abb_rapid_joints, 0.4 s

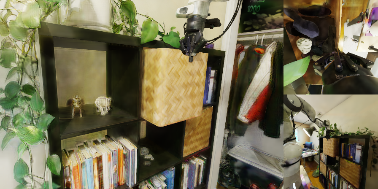R joints 5 -15 6 -116 1 106 -78, 493 99 289, 7 0 -100, -100 2 -7, 7. Camera 75 690 257, 77 -60 -19, -61 -79 3
MoveAbsJ [4.6,-14.9,6.4,-115.5,1.0,105.6,-78.4], vmax, fine, tool0;
g_MoveTo 6.5;

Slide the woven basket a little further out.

MoveAbsJ [4.7,-19.4,6.4,-121.3,1.5,107.0,-78.1], vmax, fine, tool0;
g_MoveTo 0.3;
